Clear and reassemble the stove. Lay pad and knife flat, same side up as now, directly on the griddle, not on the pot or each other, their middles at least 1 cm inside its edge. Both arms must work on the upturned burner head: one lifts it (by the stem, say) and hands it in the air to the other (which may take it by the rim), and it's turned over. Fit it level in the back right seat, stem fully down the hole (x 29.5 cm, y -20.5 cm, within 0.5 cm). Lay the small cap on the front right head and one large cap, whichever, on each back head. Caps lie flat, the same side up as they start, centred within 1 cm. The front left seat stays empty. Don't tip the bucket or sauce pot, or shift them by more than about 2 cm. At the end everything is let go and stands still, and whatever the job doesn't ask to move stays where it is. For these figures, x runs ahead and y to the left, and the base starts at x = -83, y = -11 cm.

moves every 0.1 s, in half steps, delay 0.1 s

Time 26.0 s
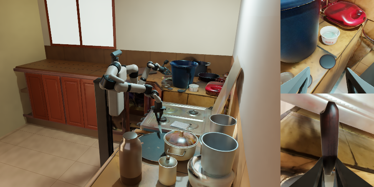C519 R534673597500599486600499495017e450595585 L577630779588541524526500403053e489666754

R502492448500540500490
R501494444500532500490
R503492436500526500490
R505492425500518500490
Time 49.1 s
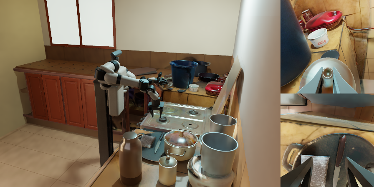C519 R530654578508599509597494478049e439581587 L572655783599512493488541409014e441669764

R532488548507494494500 L504494439517514486490e494504491
R532486550507492494500 L501492444519512485490e496506491
R535486551509494494500 L502492438523514482490
R531488546509496494500 L502492440515514486490
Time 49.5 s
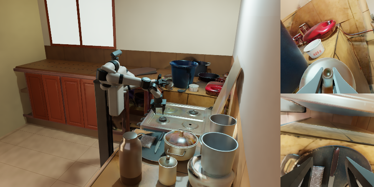C519 R536651587511598515598492482049e441582587 L573655770599503483484555418014e440669764

R533488552509494494500 L503490444518514488490
R535488553509494494500 L505490433523516482490
R534488548507494494500 L503494442517514486490e506502501
R532486550508494492500 L502492448517512486490e508504498
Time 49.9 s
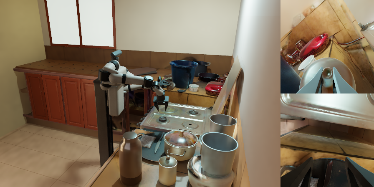C519 R541649596513597521598490485049e445583587 L574655758596497474482566427014e441669765

R535486553508496492500 L504490437523514482490
R532488548507496494500e521516493 L505490443517514486490
R533486552509494494500e523520494 L504486448517514486490
R531492554511494495500 L505486435522516480490
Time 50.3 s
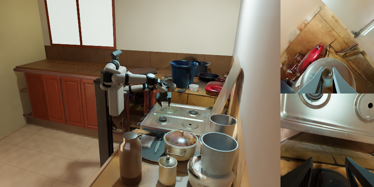C519 R548643604519595525598484488049e448585586 L574653748593492465483576437014e443669766

R519508547510494500500 L503490444517514486490e519500504
R526498549509494496500 L504488448517512486490e523502503
R533488554509494494500 L506488437522514480490
R529492546507496494500 L503492442517514484490
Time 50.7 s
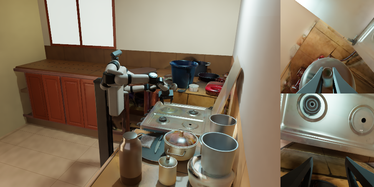C519 R552643613519593532598483491049e452587586 L575653735588488454486586451014e447668768

R532492548509496496500 L504488448517514484490
R535488551511496493500 L506488437521516483490
R531490546509496494500 L503490444517514486490
R527494547509496496500 L504484448519514483490
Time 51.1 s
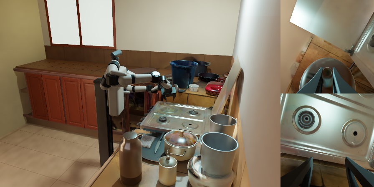C519 R557641622520590538598480494049e458590587 L576652724582486445490592463014e453667770

R535488553511496493500 L503490436523516482490
R531492546509496494500 L503490444517514486490
R528494549509496496500 L504486448517514484490
R532492550509496496500 L504490437520516481490e543494500
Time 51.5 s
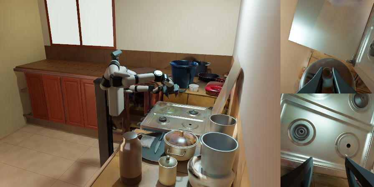C519 R562638630522587543597478496049e463592588 L577652714576487436497597476014e460665772

R529492545509496496500 L501490444517514486490e536496498
R530492548509496496500 L504484448517514484490
R535490551511498493500 L506488437520516481490
R529494547509496494500 L501488444515514486490
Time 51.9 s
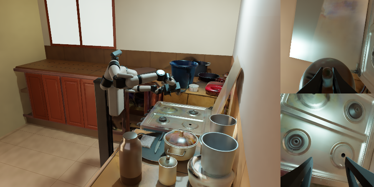C519 R568635639524584549597474497049e469595590 L578652701567489427505599490014e468664772

R526494551509494496500 L505484450517512484490
R535492551511496495500 L503490436523516482490
R527492547509496496500 L502490446515516486490
R525492547509496494500 L505482452515514484490
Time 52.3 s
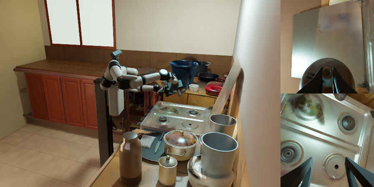C519 R573633649524580555596472499049e475598592 L578650690559493420514599501014e477662771

R528492543509496494500e532528515 L507490449517512484490
R529492547509496496500e533528519 L499488445515514486490
R516502531 L501486471508508490490
R512504524504498499500 L503490477506506492490
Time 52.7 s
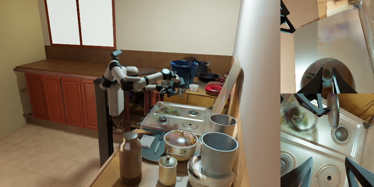C519 R578630656525576560595469500049e480601595 L579649682553496415523597510014e484659769

R513504520 L502498473509506494490
R514502523504498499500 L499494471506508492490
R512498524 L501492477506506492490
R512498516503500497500 L502494481505506495490
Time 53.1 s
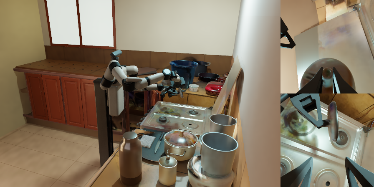C519 R579630659525575561595468501049e482602597 L580650677550499413528595515014e487658768

R510500516 L498492482505506497490
R511500514503500497500 L500494484505504495490
R512500516 L500496482505504495490e509504486
R511500514 L498498484503506497490
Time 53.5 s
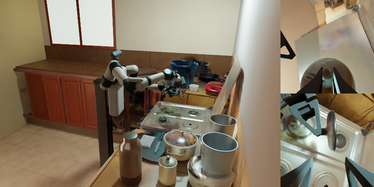C519 R580630661525574563595468501049e483603598 L580649674547500412531594517014e489658767

R510500508 L498496492
R507500504 L501496498
R505502503
R505502503
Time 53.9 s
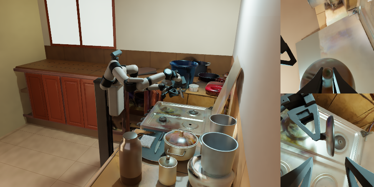C519 R581630662524574563595468501049e484603598 L580649673546500411532593517014e490658766

R505500503 L497500497
R505500503
R503500503
hold
hold
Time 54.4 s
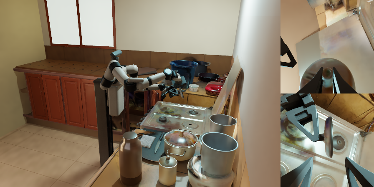C519 R582630662525573563594467501049e485604599 L580649673546500411532593517014e490658765

hold
R508518515500498500500
R511532528
R510536535
R503524522
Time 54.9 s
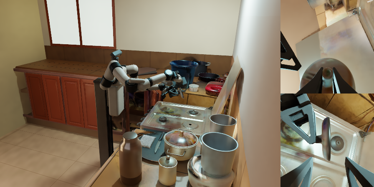C519 R583634666525573563594467501049e486605600 L580649673546500411532593517014e490658765

R506516515
R505518513
R502520518
R501520514500496500500
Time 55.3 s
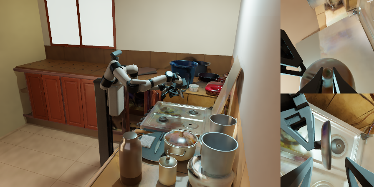C519 R585637669525573563594466501049e488607602 L580649673546500411532593517014e490658765

R504516509
R502514510
R501514514
R501514514
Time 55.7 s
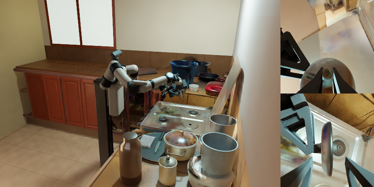C519 R586639671525573563594466502049e489609603 L580649673546500411532593517014e490658765

R500512508
R499508502
R500504498
R498504500499500502460
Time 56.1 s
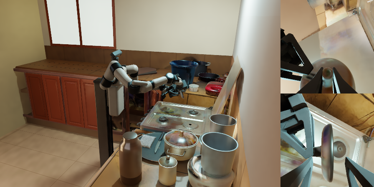C519 R586640672525573563594466502049e490609604 L580649673546500411532593517014e490658765

R498502500498500500460
R499500502500498500465
R502496500500500500484
R500496500500500500484
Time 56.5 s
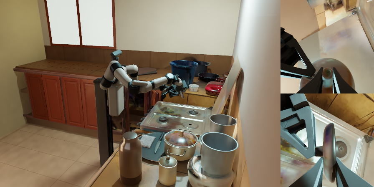C519 R586641672524573563594467502017e490609604 L580649673546501411532593517014e490658765

R500496500500500500484
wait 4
L500498500500500500528
L500498500500500500528
L500498500500500500523
L500500500500498500505
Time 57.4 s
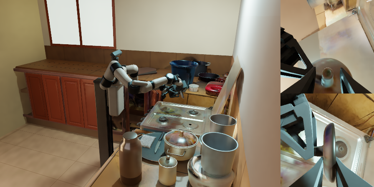C519 R586641672524574563594467502017e490609604 L580649673546501411532593517040e490658765

hold
hold
hold
L486498528
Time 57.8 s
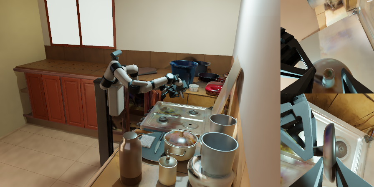C519 R586641672524574563594467502017e490609604 L580649673546500411532593517040e489658767

L473498553499500502500
L468506567
L475516549495500514500
L481514531489498523500
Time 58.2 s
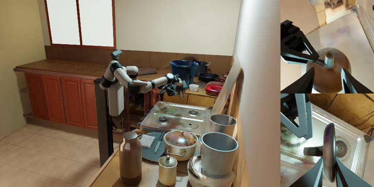C519 R586641672525573563594467502017e490610604 L576648683547500412529594515040e484657772

R503508487498502492490 L493514516487496532500
R506516474496504482490 L501514506485496534500
R506524464495504479490 L507512503484494535500
R506532457493506481490 L509514502482494537500
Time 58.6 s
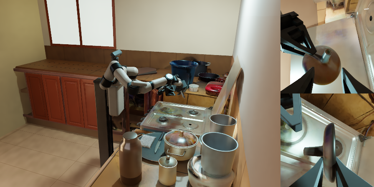C519 R587641669533571562590457501017e488611602 L575650685548501413507600505040e481657773

R505532462493504481490 L509516502482494537500
R502526467493504479490 L509514502482494535500
R502526465493504479490 L509514502484494537500
R502528465493504479490 L509514502484494537500
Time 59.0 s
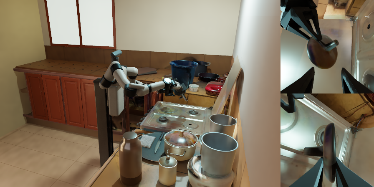C519 R589646662545568558583444501017e483613598 L577652685551503414482598492040e480659773

R503530462495504479490 L507512503482494537500
R502528465495504479490 L504510499482494535500
R502528465493504481490 L504514499482494537500
R502528467493504481490 L506514499482494537500
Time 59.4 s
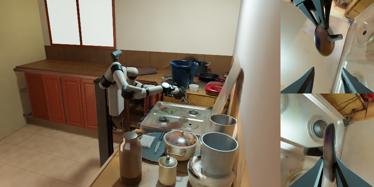C519 R590650655557563553574432501017e479616595 L578654686554505416459589479040e478660772

R502526467495502479490 L506512499482496535500
R500528467495502481490 L506512499482496535500
R502530467493504481490 L506512501482494537500
R504528464493506481490 L504512499484494537500
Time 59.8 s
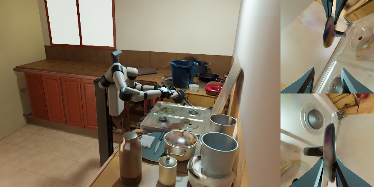C519 R592654649567555550562422502017e476619593 L580656686556508417440573467040e477662770

R502528465495504481490 L504510499484496535500
R501530463493504481490 L504510499482496535500
R501532463493504481490 L506510501482494535500
R502528465495504479490 L506510501482494535500
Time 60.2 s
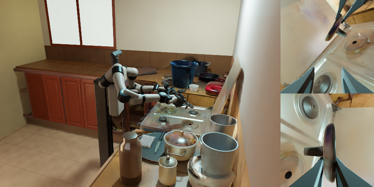C519 R593658643576546546550414504017e474622592 L581658685556512418426552457040e476664768

R502528465495504479490 L504510501482496535500
R501528463493504481490 L504508501482496535500e507498496
R503524462493504481490 L506506501482496535500e510498498
R506520464495504479490 L509506502484494535500
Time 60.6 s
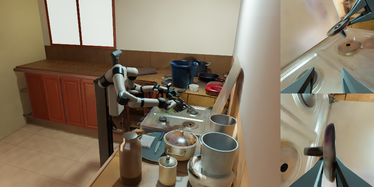C519 R594663636583536542537407506017e472626593 L581661685554516417417525450040e477666766

R506522464495504479490 L511504504484492535500
R503524469495504479490 L511504504483492533500
R504528481498502482490 L511502502481494533500
R503530487499502486490 L511504504483494531500
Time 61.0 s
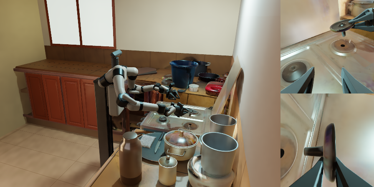C519 R595668628589526538524403509017e472630593 L582662684553519417416498446040e478667763

R501522494500500492490 L511502504491494521500
R500518502e496528509 L509504504493494514500
R501516504e496530509 L507502504495496512500e509494502
R499520504 L508504506495496512500e509492504
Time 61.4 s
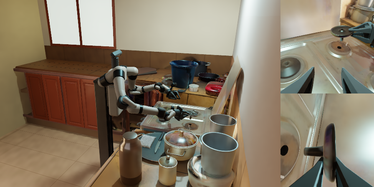C519 R596671626590521537519402509017e472635595 L583663684553519417418484445040e480668761

R494526510 L505504505498498511500
R497522505 L505506505498498511500
R499518504 L505506505496496511500
R499516506 L508504506496496509500
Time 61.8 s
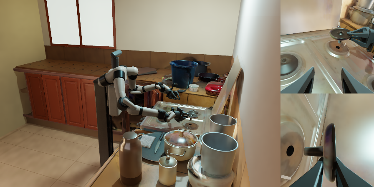C519 R595675627590523538521403510017e472638596 L584663684552521417420478444040e481667761

R499510504e496522507 L505502503497498507500
R499504504e493518506 L505502505
R497504505 L503500505
R496504511 L503500505
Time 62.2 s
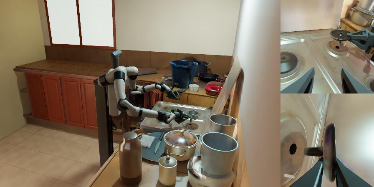C519 R596677626590522537520402509017e471640597 L584664684551521417420475445040e481667760

R496502511 L503502503
R496502511 L502502501
R498502509
R499502504
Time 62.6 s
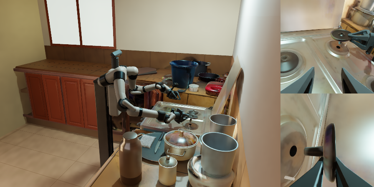C519 R596677627590522538520403509017e472640597 L584664685552521417421475444040e481667760

hold
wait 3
R500506498
R500510498
R501514496
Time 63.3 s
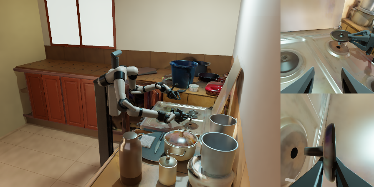C519 R595678628589523538521403510017e472641598 L584664685552521417421475444040e481667760

R501514494
R501512494e496520509
R503506493e496520509
R503510493
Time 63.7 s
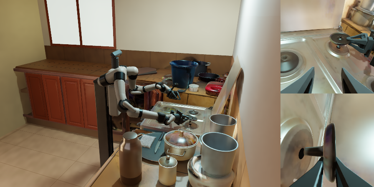C519 R595681627590523538521403510017e472643599 L584664685552521417421475444040e481667760

R500512498
R500512492
R499508494
R501506496
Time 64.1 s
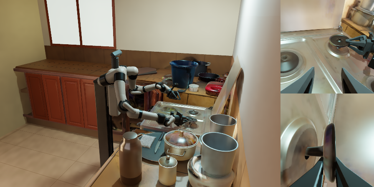C519 R595685627589524539522403510017e472645601 L584664685552521417421475444040e481667760

R503504495e496520509
R501506496e495522512
R499514496
R498514500
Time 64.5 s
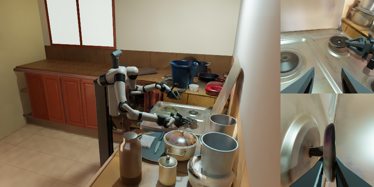C519 R595687627589523539521403510017e472648602 L584664685552521417421475444040e481667760

R501510498
hold
R500500500500500500490
R500500500
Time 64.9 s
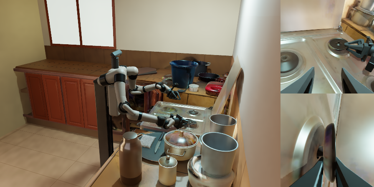C519 R595689626589524538522403510017e472648603 L584664685552521417421475444040e481667760

hold
hold
R500498498500500500517 L495498530502494501540
R501498498500500500517 L490498560504490501540
R501498498500500500515 L483500574506488501536
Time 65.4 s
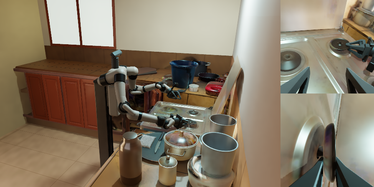C519 R595689626589524538522403510030e472649603 L585662691556522420424476440073e479667761

L482512543505494503517
Re493512506 L483508543505494503507
Re493514506 L483502558505492503500
L480502573507490503500e464490529
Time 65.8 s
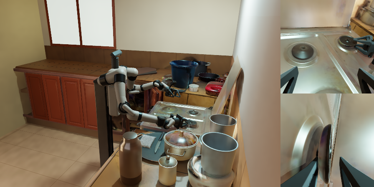C519 R595688625590524538521403510032e471649603 L583662703561525425428477434089e474667765

R497502505 L481508540505496503500e475488524
R473496492 L483508541507496503500
R450490479 L482500556507492503500
R433492460 L480502573507490503500
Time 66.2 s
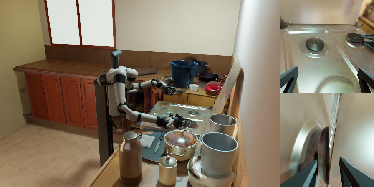C519 R591686627589522540520402509032e468650601 L581662715566529430434479428089e468666769

R453504460e446502474 L482506537
R460488468e451498477 L482506537503498503500
R456470471 L479502552505494503500
R447456469 L480502571507490503500
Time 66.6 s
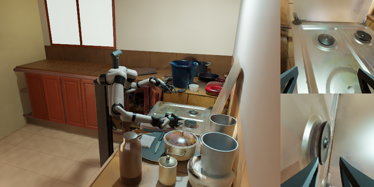C519 R582683623589522540521403509032e458648595 L579662728570531436439480423089e463666770

R467472465 L482506535503498503500e476486518
R465480463497500507500 L484504537503498503500e478484520
R454478462500498508500 L484502553507494503500
R443470452498496509500 L483504576509488502500
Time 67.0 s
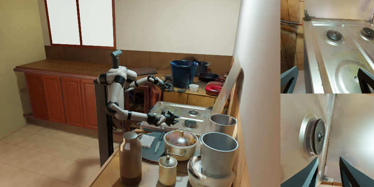C519 R574677618588525541523403508032e450642589 L576661738573534441443483420089e458664772

R462480462497498505500 L485508539503496503500
R462482468497496505500 L485508541503496505500
R453476468499494506500 L482504554503494505500
R444468456498494509500 L483502574505490503500
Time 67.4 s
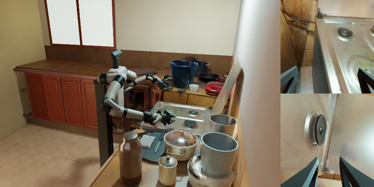C519 R565673612585529544528404509032e444632584 L574661750576537447448485416089e454663773

R464476461497498505500 L485508543503496503500e480486513
R462478470499496504500e476452487 L487506542505496503500e480484513
R452474470501494506500e476438487 L486502553507494503500
R441474460498492509500 L484498572507490503500
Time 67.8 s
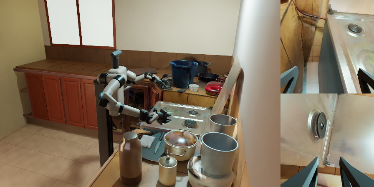C519 R557668605583532546532406508032e440620580 L571662761578540452454486412089e451661775

R460482470497496507500 L487504542503494503500
R462478472497496507500 L488504546504494501500
R454472472499494506500 L485504557507494503500
R443470460498492509500 L484504578509490504500
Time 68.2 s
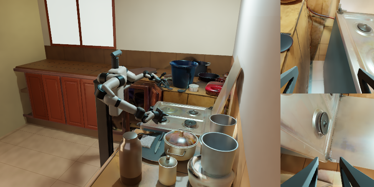C519 R547665599579537549537408509032e438606580 L569662773581542458460488409089e449660775

R464478471499496506500 L490504544505494503500
R468474469497496505500 L490502544505494503500
R457468467499494506500 L485502559507494503500
R446468455498494509500 L483502576509490502500e498498499
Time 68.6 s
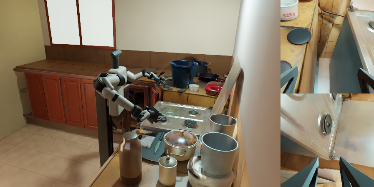C519 R538662594575540552542410509032e438595581 L567662784583544465466490407089e447659776

R469472466497496505500 L488504544505494503500e501506494
R489484490 L490500544504494501500
R500492502 L490494560506492501500
R500494502e490508500 L485498576507490503500
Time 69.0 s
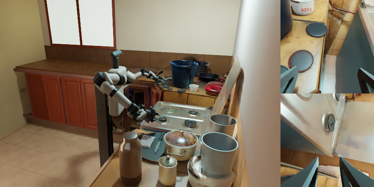C519 R534659589574543552544411511032e438590582 L564663796584546472473493404089e447659776

R500494502e490510500 L492496543506496501500
R507490504 L490498545507496503500e506500499
R512482505499496494500 L488500552507494503500e510500500
R503494503 L489494558504492501500
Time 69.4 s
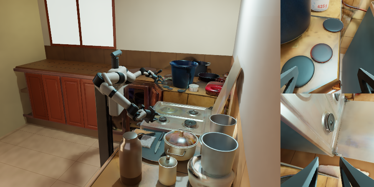C519 R534658589574542552543410510032e437590582 L562662807585549479478496403089e447658777

L492496545504494501500
L496496526
R502496501 L504500516
R504496499 L506508517504500501500
